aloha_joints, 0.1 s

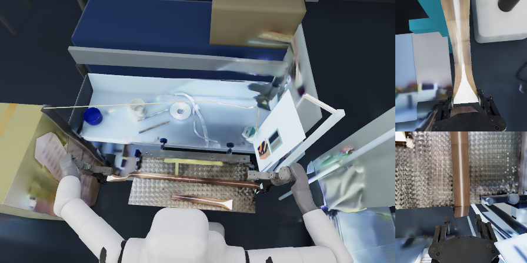R joints 33 77 -47 -98 5 14 72, 359 -352 27, 4 26 -97, 100 -1 4, 50. L joints -68 56 125 -32 -45 -42 -62, 369 510 -105, 1 -41 -91, -100 1 -1, 48. Camera 36 -34 1229, 46 3 -89, 7 -100 1
[-1.185, 0.984, 2.177, -0.562, -0.780, -0.732, -1.080, 0.66, 0.585, 1.345, -0.815, -1.707, 0.092, 0.244, 1.255, 0.69]

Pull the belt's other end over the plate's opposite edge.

[-1.130, 0.946, 2.167, -0.550, -0.803, -0.731, -1.054, 0.50, 0.610, 1.350, -0.840, -1.706, 0.093, 0.240, 1.253, 0.70]
